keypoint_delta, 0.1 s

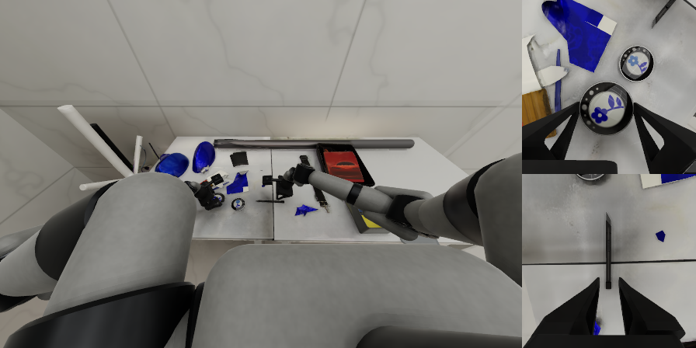R 83 594 423, -29 96 2, 6 0 100, 30. L -222 597 407, 38 88 28, 58 1 -82, 83. Base. Camera 650, 0 72 69, 100 0 0

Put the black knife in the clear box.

R490500500506501495503501504 L500500500494500508506500492 B500500500
